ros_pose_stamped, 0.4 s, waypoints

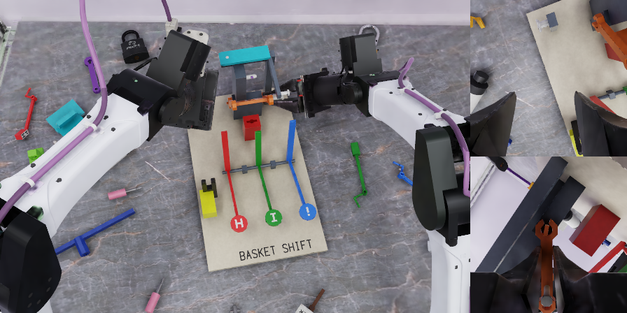R 499 -58 87, 27 78 -57, -80 -14 -58, 12. L 429 105 147, 59 -5 -81, -15 -99 -4, 61. Camera 5 6 868, 42 1 -91, 0 -100 -1
right_pose: {position: {x: 0.4991, y: -0.0579, z: 0.0871}, orientation: {x: -0.748, y: 0.472, z: 0.103, w: 0.454}}
right_gripper: {position: 0.0117}
left_pose: {position: {x: 0.4288, y: 0.1046, z: 0.1473}, orientation: {x: 0.948, y: -0.079, z: 0.309, w: 0.002}}
left_gripper: {position: 0.0609}

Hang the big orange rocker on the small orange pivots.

right_pose: {position: {x: 0.4956, y: -0.0598, z: 0.0850}, orientation: {x: -0.745, y: 0.415, z: 0.029, w: 0.522}}
right_gripper: {position: 0.0000}
left_pose: {position: {x: 0.4293, y: 0.1043, z: 0.1482}, orientation: {x: 0.948, y: -0.079, z: 0.309, w: 0.003}}
left_gripper: {position: 0.0603}
